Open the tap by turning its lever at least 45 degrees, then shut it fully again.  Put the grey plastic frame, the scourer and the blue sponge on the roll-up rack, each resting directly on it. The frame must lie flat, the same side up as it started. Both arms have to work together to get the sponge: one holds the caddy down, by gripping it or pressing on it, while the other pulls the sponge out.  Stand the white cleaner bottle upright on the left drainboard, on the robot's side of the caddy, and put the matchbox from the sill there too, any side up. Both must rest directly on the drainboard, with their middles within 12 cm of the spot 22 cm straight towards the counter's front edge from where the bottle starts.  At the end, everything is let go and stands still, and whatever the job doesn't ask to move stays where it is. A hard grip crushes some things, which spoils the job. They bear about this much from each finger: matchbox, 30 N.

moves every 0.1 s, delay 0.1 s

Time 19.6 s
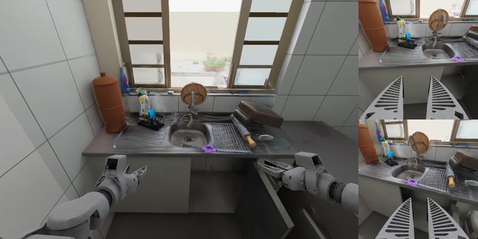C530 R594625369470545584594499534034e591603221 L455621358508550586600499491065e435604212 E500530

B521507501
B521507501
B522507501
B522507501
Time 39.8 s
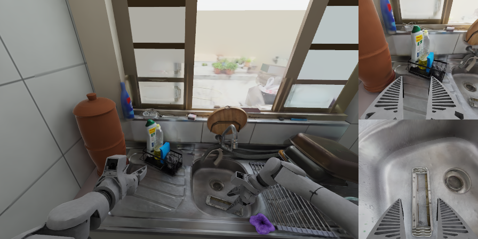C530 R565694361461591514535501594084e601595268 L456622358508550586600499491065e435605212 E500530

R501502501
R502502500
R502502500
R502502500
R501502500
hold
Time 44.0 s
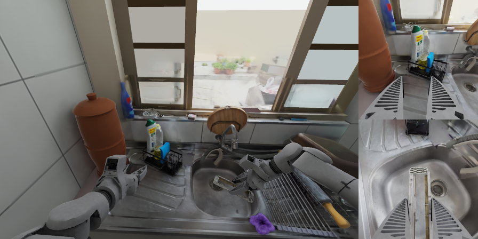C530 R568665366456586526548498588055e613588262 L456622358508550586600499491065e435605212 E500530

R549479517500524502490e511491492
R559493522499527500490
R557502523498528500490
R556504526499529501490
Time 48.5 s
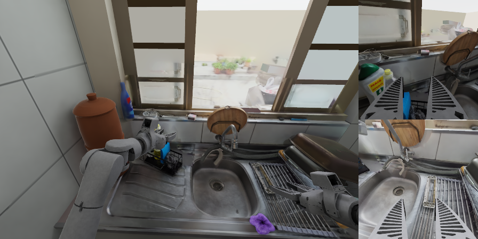C530 R608640349485561577598500520074e605587202 L490608406539537584591498458065e430605264 E500530

R501502493 L541480547500502501500
R502502497 L541487550499502501500
R501502498 L539493552499502501500
R502502497 L531501549499501501500
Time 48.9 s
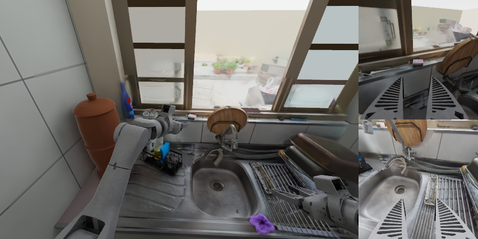C530 R607640346484561577598500521074e604586199 L507604425542540582589499455065e439597285 E500530

R502502497 L525509545498500501500
R501501499 L516509532
L512504521
L506501510
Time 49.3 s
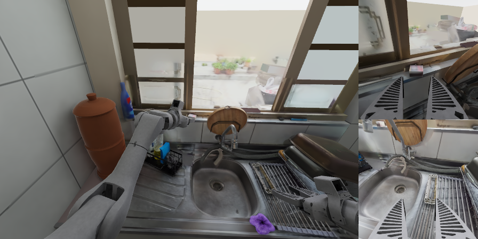C530 R607641346484562577598499521074e604585199 L515608440542542580589499455065e445587298 E500530

L503499503
hold
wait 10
L501501504
L502502508499501501500
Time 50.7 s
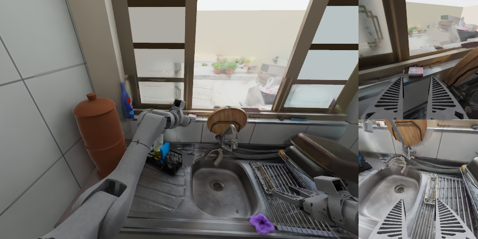C530 R608641346484562577598499521074e604585199 L516608442542542581589499455065e446586299 E500530

L502502510
L502500510
L502500505
L504501505
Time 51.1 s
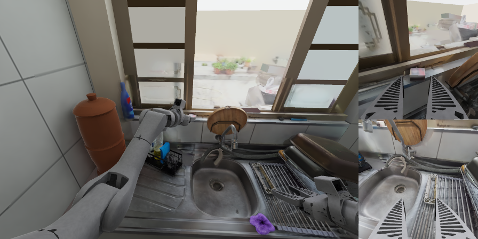C530 R608641346484562577598499521074e604585199 L516609445542543580589500454065e446583302 E500530

L505503507
L505503508
L505503508
L505503508
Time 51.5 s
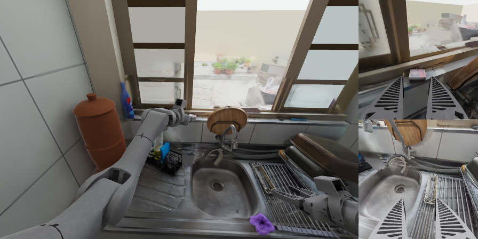C530 R608641346484562577598499521074e604585199 L518610448542543580589499454065e448580304 E500530

L504502506
L503502506
L504503507
L504503508
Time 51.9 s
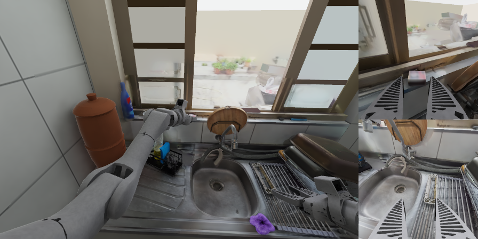C530 R608641346484562577598499521074e604585199 L519611450542543580589499454065e449578306 E500530

L503502506
L503502506
L504503507
L503502506
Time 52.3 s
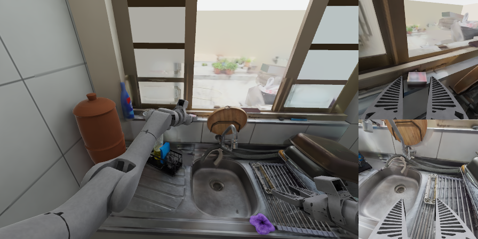C530 R608641346484562577598499521074e604585199 L521613453542543580589499454065e450575308 E500530

L502500503500500500495
L501499501500500500495
L500500500500500500495
L500501500500500500495
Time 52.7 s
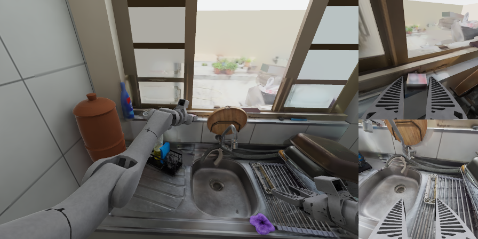C530 R608641346484562577598499521074e604585199 L522613455542543580589499454060e451573309 E500530

L500501500500500500495
L500501500500500500495
L500501500500500500495
L500501500500500500495
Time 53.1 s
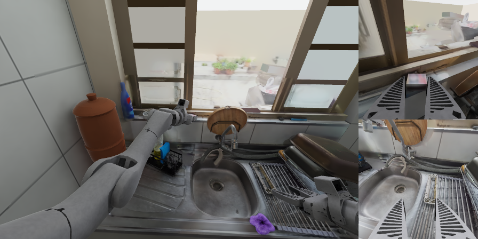C530 R608641346484562577598499521074e604585199 L522613455542543580589499454052e451573309 E500530

L500501500500500500495
L500501500500500500495
L500501500500500500495
L500500500500500500495
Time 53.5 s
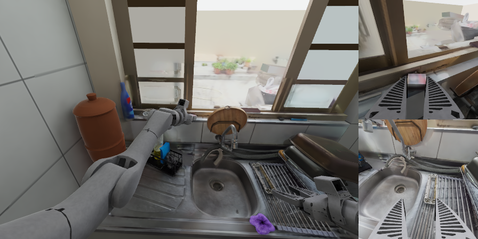C530 R608641346484562577598499521074e604585199 L522613455542543580589499454044e451573309 E500530

L500500500500500500495
L499500500499500500495
L499501500499500500495
L500500500500500500508
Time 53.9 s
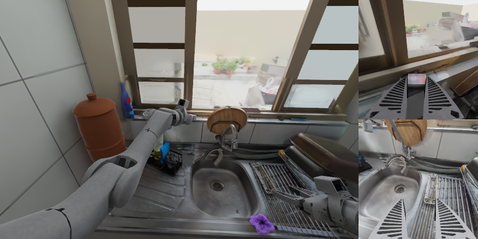C530 R608641346484562577598499521074e604585199 L522613455542543580589499454043e451573309 E500530

hold
hold
hold
L498492497
L497483494
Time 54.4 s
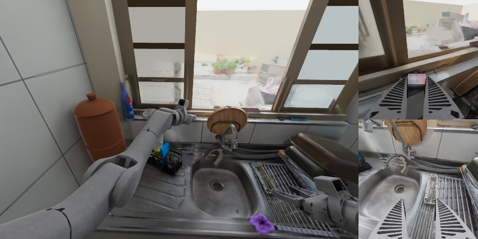C530 R608641346484562577598499521074e604585199 L522613454542543580589499454043e450574309 E500530

L490482483501500499500
L484485473502500499500
L476495459503499498500
L472499449504499498500
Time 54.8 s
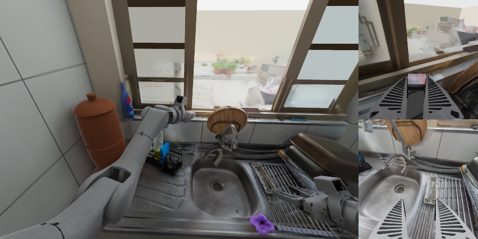C530 R608641346484562577598499521074e604585199 L518604446543540581589500454043e447582302 E500530

L469510444503499498500
L469516443502498499500
L471526444500496500500
L471532446498495500500
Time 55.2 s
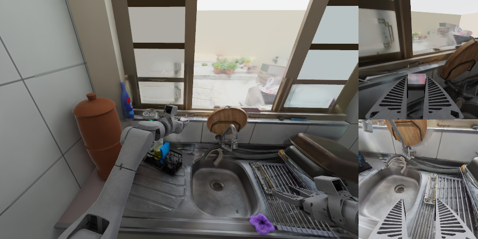C530 R608641346484562577598499521074e604585199 L506606425541534584590500456043e439599281 E500530

L471537449497494500500
L472539451497494501500
L474541452497494501500
L474540453497493501500
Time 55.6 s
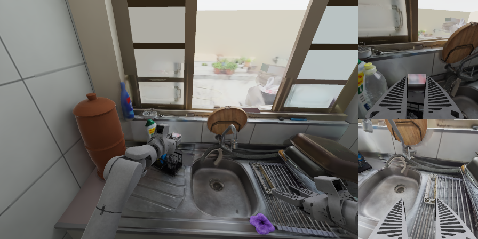C530 R608641346484562577598499521074e604585199 L495619405534537586593499463043e436608258 E500530

L474541453497493501500
L474541453497493501500
L474543455497493501500
L475545456497494501500
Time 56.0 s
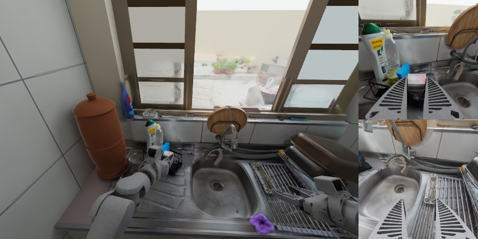C530 R608641346484562577598499521074e604585199 L485635387525541588596499473043e435610235 E500530

L478550463498496501500
L481555470498497501500
L485553480
L489547487
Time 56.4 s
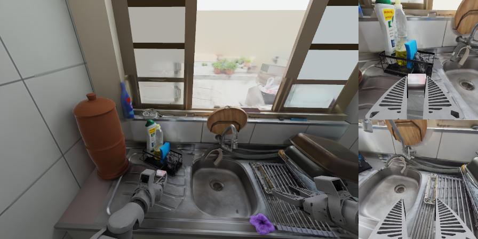C530 R608641346484562577598499521074e604585199 L477654374520543588598499478043e433607219 E500530

L493534494
L497525496
L499517499
L499514501
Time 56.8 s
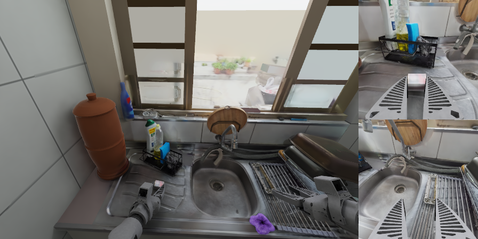C530 R608641346484562577598499521074e604585199 L474668371519544588598500479043e433606217 E500530

L500506502
L501500502
L501498502
L501498502
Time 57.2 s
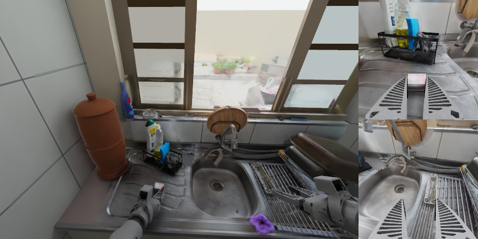C530 R608641346484562577598499521074e604585199 L474671371519544588598500479043e433606218 E500530

L501498502
hold
hold
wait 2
L500500500500500499520
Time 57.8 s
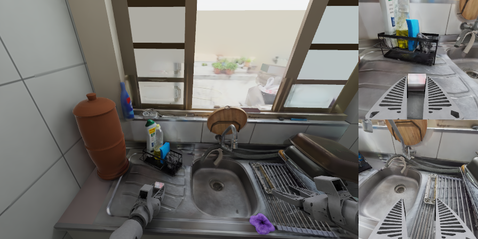C530 R608641346484562577598499521074e604585199 L474671371519544588598500479043e433607218 E500530

L500500500500500499520
L498500500500500500512
hold
hold
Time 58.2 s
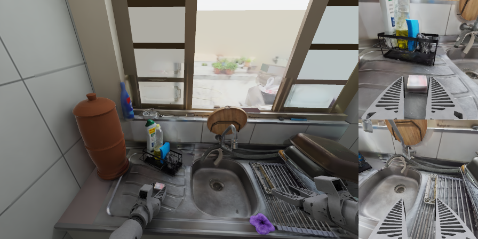C530 R608641346484562577598499521074e604585199 L474671371520543588598499479060e433606218 E500530

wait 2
L500491498
L500480496
L506468498499500500495
L512460501499500501495
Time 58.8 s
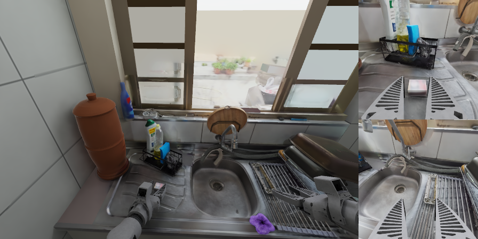C530 R608641346484562577598499521074e604585199 L475664371520543588598499478060e433606217 E500530

L528458514498502501495
L539461526497502501495
L542458536498502501495
L543457538499502500495
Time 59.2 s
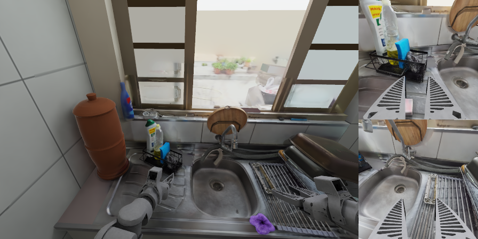C530 R608641346484562577598499521074e604585199 L487650376522547585597499476052e438609226 E500530

L539460536499502501495
L536464533498502501495
L525473524499501501495
L517480517500501500495
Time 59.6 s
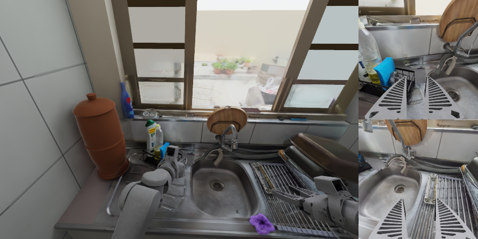C530 R608641346484562577598499521074e604585199 L503636389525550583596499472044e447611246 E500530

L508492508500500500495
L503497503500500500495
L500500501500500501495
L499500501500500501495
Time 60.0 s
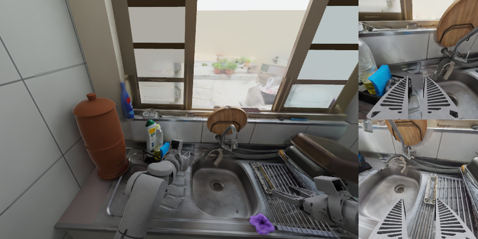C530 R608641346484562577598499521074e604585199 L506633392525550583596498472037e450611252 E500530

L499501500500500501495
L499502499499500501495
L500501500499500500495
L500499501500500500495
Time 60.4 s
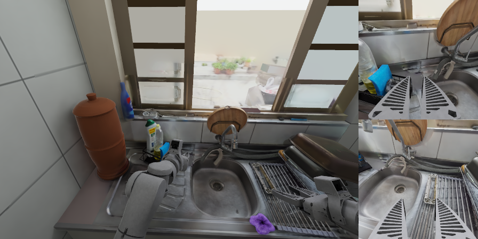C530 R608641346484562577598499521074e604585199 L506633392525550583596499472028e450610252 E500530

L500500500500500500495
L500500500500500500495
L500500500500500500495
L500500500500500500495
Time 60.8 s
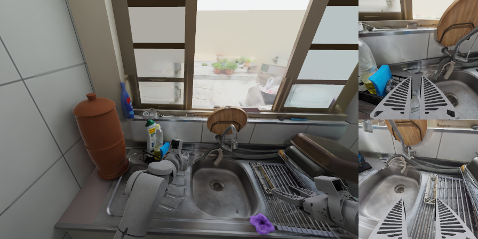C530 R608641346484562577598499521074e604585199 L506633392525550583596499472021e450610252 E500530

L500500500500500500495
L500500500500500500495
L500500500500500500495
L500500500500500500495
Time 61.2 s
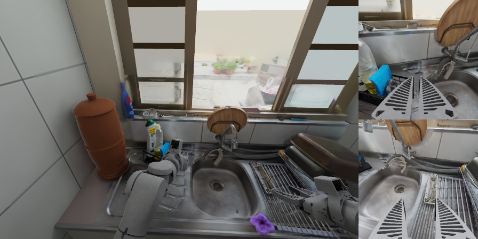C530 R608641346484562577598499521074e604585199 L506633392525550583596499472012e450610252 E500530

hold
hold
hold
hold
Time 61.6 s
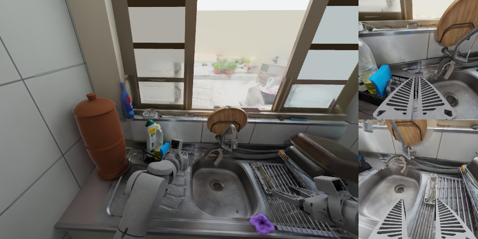C530 R608641346484562577598499521074e604585199 L506633392525550583596499472007e449610252 E500530

B502506503
B502511507
B503516509
B503519510
B503521510
B503522510
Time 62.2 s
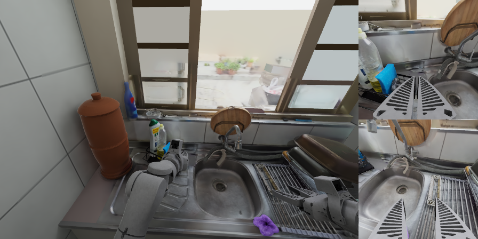C530 R607641346484562577598499521074e603585199 L505633392525550583596499472007e449610252 E500530

B503522510
B504522510
B504522510
B504522510
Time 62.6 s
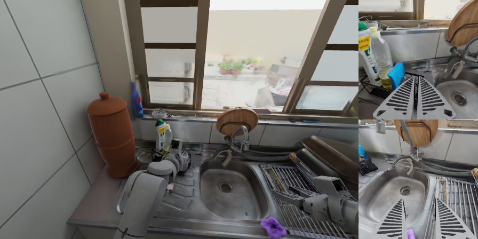C529 R606639347484562577598499521074e602583200 L504631393525550583596499472007e448608253 E500530

B503522511
B503522511
B503521510
B503521510
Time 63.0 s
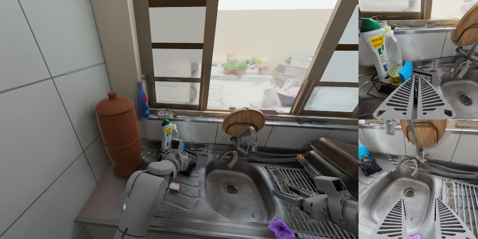C530 R607640346484562577598499521074e604585199 L506632392525550583596499472007e450610252 E500530

B503521510
B503522511
B503522511
B503522511
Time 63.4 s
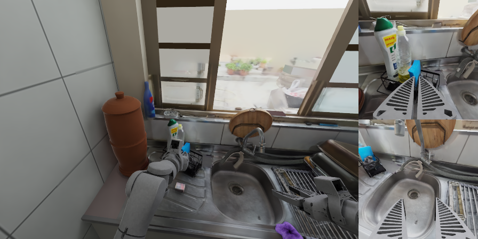C530 R605641345484562577598499521074e601586198 L504633391525550583596499472007e447611252 E500530

B503522510
B502522510
B502522510
B502522510
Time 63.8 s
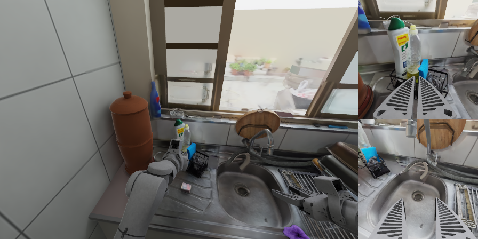C530 R608643344484562577598499521074e604587197 L507635390525550583596499471007e450612251 E500530

B502522510
B501522510
B501522511
B500522511
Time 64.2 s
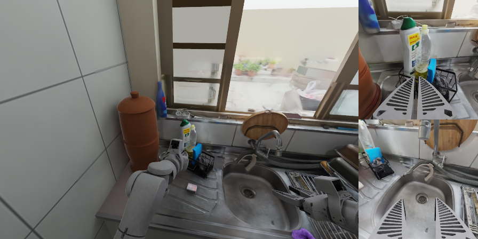C530 R606638347483562577598499522074e604582200 L504630392524550583596499473007e449607252 E500530

B500522511
B500522510
B500522510
B500522510
